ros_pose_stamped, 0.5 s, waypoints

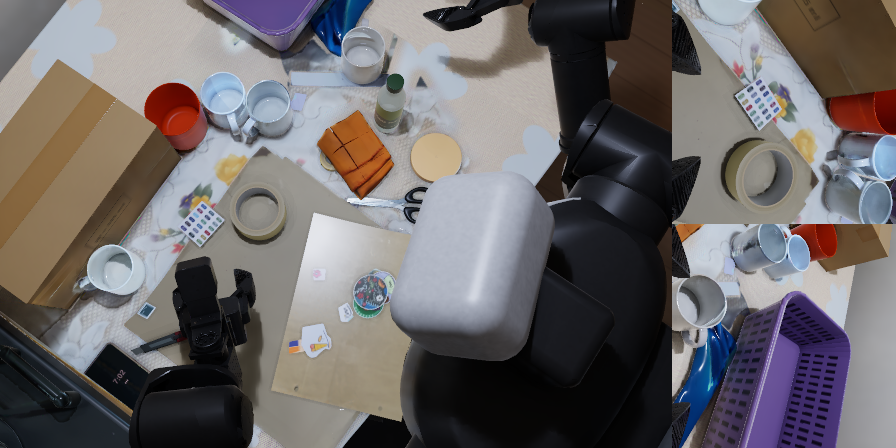R 371 -436 214, 73 34 -59, 40 -91 -2, 92. L 389 132 148, 46 -38 -80, -67 -74 -3, 64. Camera 160 125 1290, 10 -15 -98, -82 -57 0
right_pose: {position: {x: 0.3713, y: -0.4356, z: 0.2138}, orientation: {x: -0.874, y: -0.179, z: -0.440, w: 0.104}}
right_gripper: {position: 0.0924}
left_pose: {position: {x: 0.3889, y: 0.1322, z: 0.1477}, orientation: {x: 0.884, y: -0.346, z: 0.298, w: 0.099}}
left_gripper: {position: 0.0640}

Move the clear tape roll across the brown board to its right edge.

left_pose: {position: {x: 0.4503, y: 0.0200, z: 0.0986}, orientation: {x: 0.852, y: -0.471, z: 0.202, w: 0.106}}
left_gripper: {position: 0.0463}
